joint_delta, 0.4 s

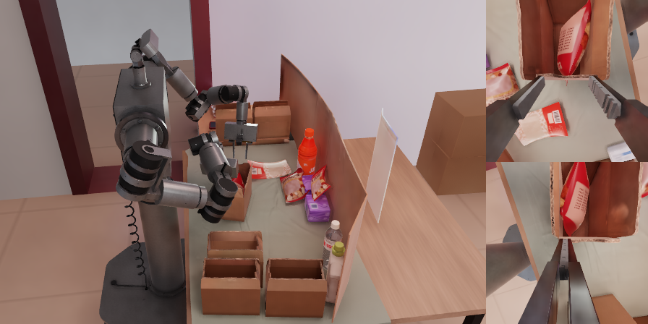R joints 154 -103 0 91 54 -79 -149, 278 2 220, 11 33 -94, 95 -31 0, 0. L joints -124 -88 141 -96 -44 102 44, 379 190 222, -9 -29 -95, -95 31 0, 50. Camera 154 -1491 1347, 12 82 -56, 99 -14 0

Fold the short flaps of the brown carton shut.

R484534497527486503494500 L509525485510496484533501
